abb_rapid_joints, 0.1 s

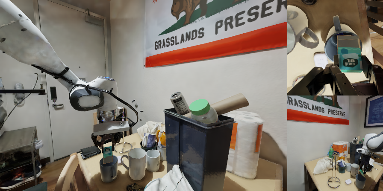R joints -8 -8 12 -147 16 141 -82, 445 55 156, 3 14 -99, -96 29 1, 43. Camera 248 -463 481, 63 77 -12, 78 -63 0
MoveAbsJ [-7.6,-7.8,11.8,-147.4,15.5,140.8,-81.8], vmax, fine, tool0;
g_MoveTo 43.3;

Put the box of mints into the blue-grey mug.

MoveAbsJ [-6.9,-8.4,11.8,-146.2,17.2,139.7,-84.2], vmax, fine, tool0;
g_MoveTo 2.7;
